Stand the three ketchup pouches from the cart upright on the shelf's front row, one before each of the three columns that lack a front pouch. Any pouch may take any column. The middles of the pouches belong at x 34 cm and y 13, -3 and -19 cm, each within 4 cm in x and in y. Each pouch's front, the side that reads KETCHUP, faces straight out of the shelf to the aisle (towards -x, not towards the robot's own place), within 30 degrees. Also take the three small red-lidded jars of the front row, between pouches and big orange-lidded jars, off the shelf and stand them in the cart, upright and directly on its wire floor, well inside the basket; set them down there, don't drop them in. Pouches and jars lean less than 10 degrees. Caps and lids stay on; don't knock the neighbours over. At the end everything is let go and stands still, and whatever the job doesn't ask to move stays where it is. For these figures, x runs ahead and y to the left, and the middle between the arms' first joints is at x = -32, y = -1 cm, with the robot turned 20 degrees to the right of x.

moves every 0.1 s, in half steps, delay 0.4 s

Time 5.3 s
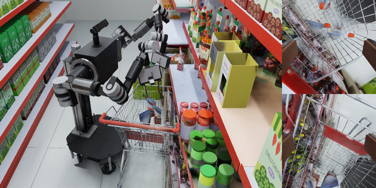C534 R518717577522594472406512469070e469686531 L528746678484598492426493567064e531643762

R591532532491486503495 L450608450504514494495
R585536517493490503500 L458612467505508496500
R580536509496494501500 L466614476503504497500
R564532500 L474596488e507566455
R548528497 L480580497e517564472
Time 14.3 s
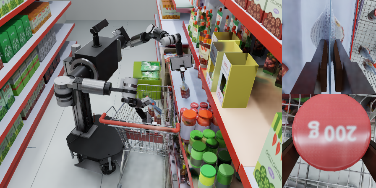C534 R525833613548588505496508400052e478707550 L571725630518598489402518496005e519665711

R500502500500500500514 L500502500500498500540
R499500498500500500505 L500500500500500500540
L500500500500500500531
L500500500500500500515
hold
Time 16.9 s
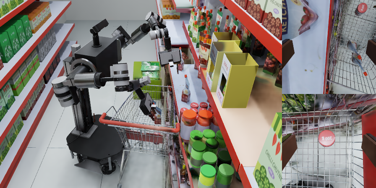C534 R522785608546589496480507402065e470676541 L550719639518598490402518492074e517645728

R538378471500536506500e476446528 L469606561501468502490
R543388456501536508500 L470610556503470501492
R550412441504536511500 L472618547502476499493
R558434427507536514500 L475624537502482499494e502528461
R573464426506528511500 L481626524503488501495e511546449
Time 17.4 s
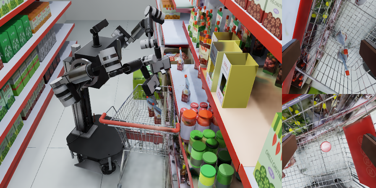C534 R529747603540590482451505413065e462656545 L538743656520598496408517464058e515638735

R585488430503518507500 L483626513501492502500
R579506443502508506500 L488606507
R573516456 L493588503
R549514471 L494560502e522546479
R527512486 L496534501e532536499
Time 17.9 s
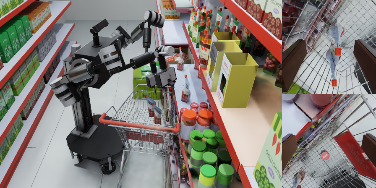C534 R546728584524594476427501432065e463656549 L531777665520598500417516447048e515644725

R514506493 L497518499
L500504500
hold
hold
hold
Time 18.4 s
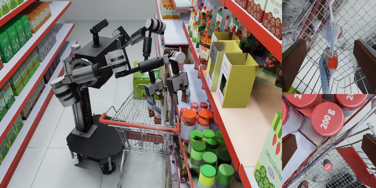C534 R560731575522595476425500433065e469664555 L530794665520598501417517446047e517655717

R501506497 L500510500500498500500
R503514497 L501518502
R507530495 L502536506500494500500
R510542492 L505554509500490500500e526546490
R510550488 L505564509502494499495e536558493
R512556487 L501568508500496500495
R510552488 L500564506500498500493
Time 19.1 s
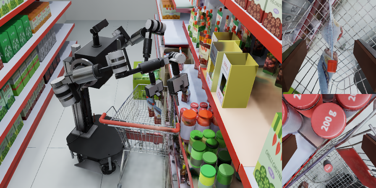C534 R561733574522595476426500433065e470666555 L530798665519598501418517445047e518657715

R508546488 L502560506502500499494e531558497
R505532492 L501542504e542552514
R504518494 L497526503
R503508497500502500474 L499512503498500501461
R500502500500502500474 L500504500500500500461e509508507
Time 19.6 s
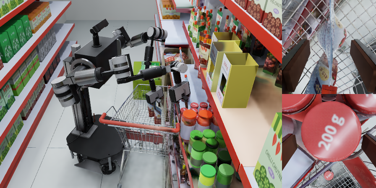C534 R565747571522595476426500433065e473673553 L532814667520598502421518441040e521669711

R500500500500500500488 L500500500500500500485e509508507
R500500500500500500488 L497500499500500500495
R500500500500500500488
hold
hold
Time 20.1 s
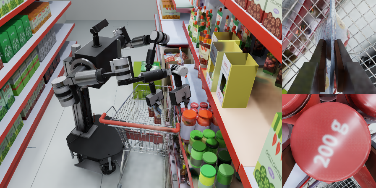C534 R565750570521595476425500434053e473675553 L531819668520598502421517441006e527676712

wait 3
R500488500 L500492500
R500476500 L499482498
R500452504 L499460496e526492535
R499434509 L499444496e532486546
R495446532 L495424491
R489464555 L495404491
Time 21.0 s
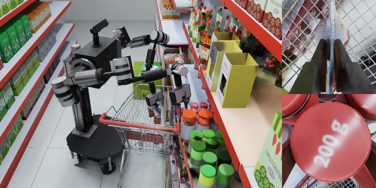C534 R565749570521595476425500434053e473674554 L531818667520598502421518441005e527675713

R469478571500502500490 L499390492498502501496
R451488580 L499382492498504501496e502444552
R424498577501506497490 L502380493499506498496e501446553
R401506573503510497490 L504382494499508498496
R392508570502510499490 L506382498497512499496
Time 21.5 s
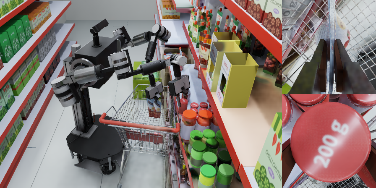C534 R562737579521595476425500434053e472668559 L530798666520598502421518441005e530666723

R389512573502510499490 L509382501497514499496
R392532572504510499490e492488496 L511386502499516496496
R395550569504510499490e501502504 L512388504499520496496
R408582558502510499490 L513388506499520498496
R421606544502510499490 L515388505497518499496
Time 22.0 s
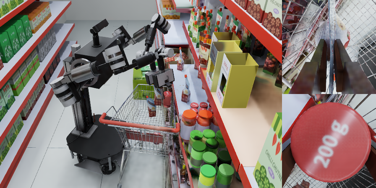C534 R537738601520595476419502441053e467660557 L531765666521598500416518449005e529651737

R437622532503510501490 L519400506497520497496e483464545
R451634523503510501490 L524410506499520496496e484470538
R459638517502510499490 L543430505499522496496
R467640514502508499490 L557450504499524496496
R476640515503506501490e533604520 L577472506499524496496
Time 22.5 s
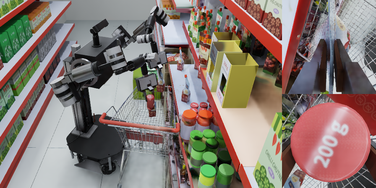C534 R512759617519595477413505451053e469663560 L535734667523597495408520466005e528641751

R484640514501506502490e530618517 L591486503499526496496
R492638514502506499490 L591502504499516498496
R499634513 L591512503500510500496
R500610511501502502490 L575514502
R499588509501504502490e500602500 L560518501e511514494
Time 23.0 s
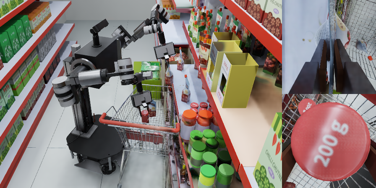C534 R504798621518596477409507458053e478685565 L551720669525596489404524489005e530641760

R500560504e498588488 L540512500e504506494
R496536506 L524506502
R499516503 L511504500
Re499512496
Re498510494
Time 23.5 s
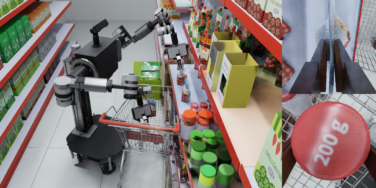C534 R504827624517596477408507461053e481711569 L571722669525596487403524496005e536648761

hold
hold
hold
R501510502 L502510499
R503522501 L504520500
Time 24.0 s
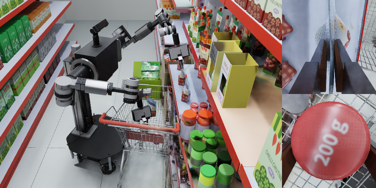C534 R504831624517596478408507462053e480718568 L574723669524596487403524496005e537650761

R501536502e492552495 L504530500
R501544504e490566495 L504536500
R498534505 L503528501
R499518503 L501516502
R501508502500500500514 L500508500500500500540
R498502501500500500514e495516493 L500502500500500500540
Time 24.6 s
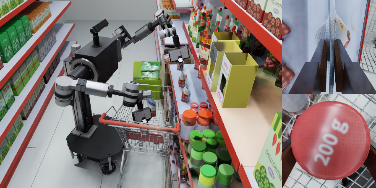C534 R505837624517596477408507462053e479724568 L574728669525596487403524496005e538651761

R498500501500500500505e495516493 L500500500500500500540
L500500500500500500530
L498500501500500500515
hold
hold
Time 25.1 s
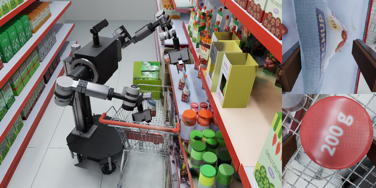C534 R505840625517596478408507462065e478730568 L575731669525596487403524496052e539653761

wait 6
R498488501 L500490500
R498476501 L500478500
R495446504 L497456499
R492418507e504472482 L494436500
R497388497e506454470 L480446499
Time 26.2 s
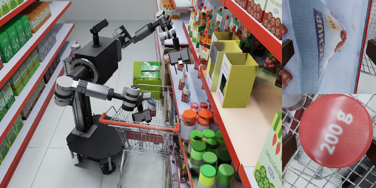C534 R504840625517596478408507462065e478730567 L575731669525596487403524496074e539652761

R497368491500496500500 L470460499
R500356483497494499500 L442480500
R499350481499494498500 L419496500
R508348480500494500500 L409506502500496500500
R514350480498494501500 L403516502501492502500e464460496
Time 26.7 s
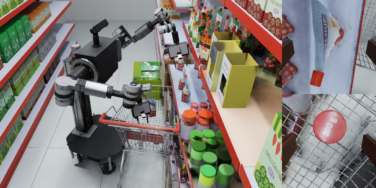C534 R502818625516596477408507461066e479719563 L572718669525596487403524496074e535647761

R527352481497492499500 L417538505502484506494e468470484
R539354479497490499500 L434556507503474507494
R552360474498490501500 L443574508504466511491
R562366471498488501500 L448588509505460513492
R570384448497488499500 L448594511505460513490
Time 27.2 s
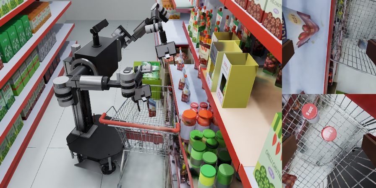C534 R504777620517596477411505455066e478693555 L548720670524596488403523490072e529639761

R575398427498488501500 L447596513505462513491
R578422405498486501500 L452600520505466513491
R578444390498486501500 L457604527504470511493
R582460386499490503500 L463610533505478507494e497514463
R584472388498490501500e483486470 L470612539504484505500e496516461
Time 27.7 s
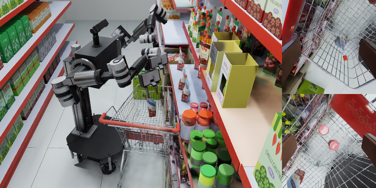C534 R522738606519595477418502443066e472673549 L531745672514599499413511453057e526640751

R586488393498492501500e492494484 L476610545503488503500
R588498399 L480608548503494503500
R575508421500500500500 L486590542
R562514438 L492572535
R540512459 L495546526
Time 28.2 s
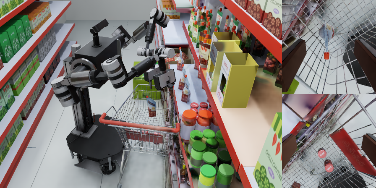C534 R543729579521595477426500433066e467669540 L522773680507600503423507436049e527645742

R522508479 L497528514
R512504491 L498514507
L499502503
hold
hold
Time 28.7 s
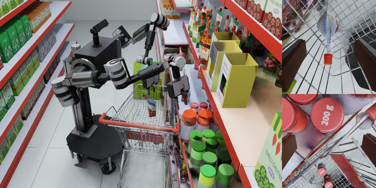C534 R560731561521595477426500433066e469672542 L519792689505600504424507435048e528650735

R502506499 L501510502
R503514497 L501518504
R506530493 L501538508
R510542492 L502556510
R511550489 L502562512500500500494
R512556487 L503566509500500500494
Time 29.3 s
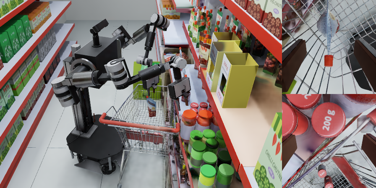C534 R561732560521595477426500433066e470674543 L519794689505600504424507435048e528652733

R510552488 L503564509502500499493e519552478
R508546488 L503558507502500499494e526554488
R505532492 L500542504500500500495
R502520495 L500526504
R501510497500498500474 L499512503500500500463e517518511
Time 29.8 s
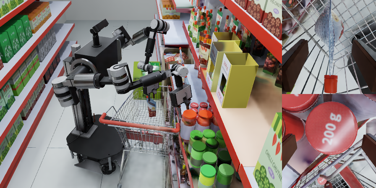C534 R564744558521595477426500433066e472680542 L520810691506600504424507435042e528659725

R500502500500498500474 L500502500500500500463e519512516
R500500500500500500488 L499500498499500503487
R500500500500500500488 L500500500500500500494
R500500500500500500488 L500500500500500500495
hold
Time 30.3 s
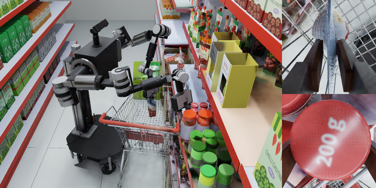C534 R566750556521595477426500432052e472684540 L520818692506600504425508435010e532667723

hold
hold
hold
hold
hold
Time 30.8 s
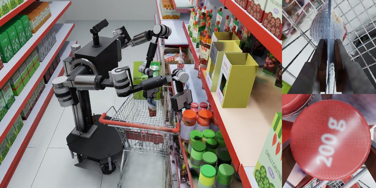C534 R566750556521595477426500432053e472683541 L520818692506600504424507435005e533668725

R500488500 L500492500
R500476500 L497484499
R501456502 L499466496
R502438506 L499450496e513478540
R500450528 L498430494e513466551
R495468551 L497414493
R491478580 L503400490499504498496
R489484602 L507390491499508498496
R473492612500506500490 L512388493499508498496
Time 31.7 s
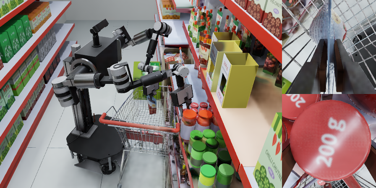C534 R565740559521595477426500432053e472678546 L520806692505600505424507435005e533661732

R460496615500510500490 L515390494499510498496
R439500606502514499490 L518392496499512496496
R421506598504522499490 L522394496497514497496
R418514590504524500490 L526396497499516496496
R418520590503522501490 L527396498499518496496
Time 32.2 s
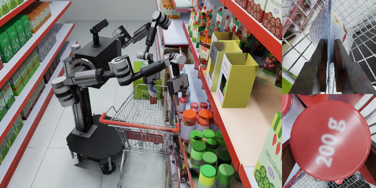C534 R560736583520595477424500435053e474675556 L521780691507600505421508440005e532648746

R425542585502524499490 L528396500499518496496
R430562582504526499490e509520531 L528396500499516496496
R444588568504526500490e512536527 L529400502499518496496
R456608555502524499490 L531402503499518496496
R467622544502522499490 L535418515499520496496
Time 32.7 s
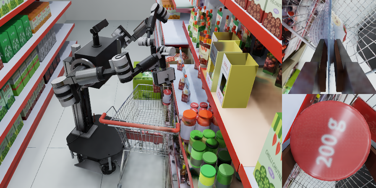C534 R539740609515596476411502454053e475676563 L528751691511599503412511453005e529639762

R479630536503522501490 L541432525499522496496
R483632530503520501490 L550452541500522496496
R486634526503516501490 L556468554500524496496
R491634521503514501490 L565484555499522496496
R494634517503514501490 L575496551499520496496
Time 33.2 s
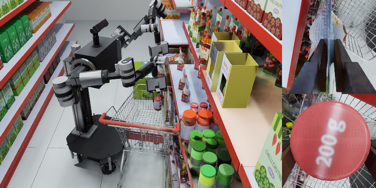C534 R527768625510596476403504478053e479689570 L537726694514599501405514471005e527635776

R497630516501512502490 L578504537499514498496
R500628513500510500490 L579512524499508498496
R500604511500508500490e488584524 L567514514e513518506
R498582507501506502490e483588517 L553514504e511510494
R496556508 L534510500
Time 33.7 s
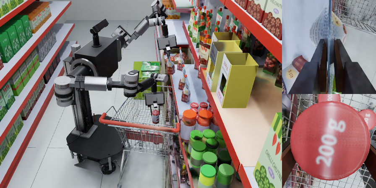C534 R525805631506597477400505493053e480712577 L555720707518598497402518492005e531641791

R496534506 L522508501
R499516503 L511502500
R499504503
hold
hold
